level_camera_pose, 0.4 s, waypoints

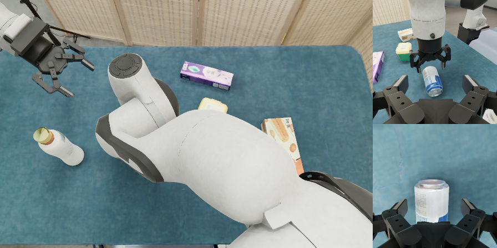R -126 778 304, -1 100 -1, -24 -1 -97, 85. L -281 621 371, 76 50 -41, -48 0 -88, 85. Camera 850, 0 93 37, 100 0 0
R469695326499600499476499403085 L430655343576550459452500412085

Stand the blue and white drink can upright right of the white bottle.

R467706327499600500475500403085
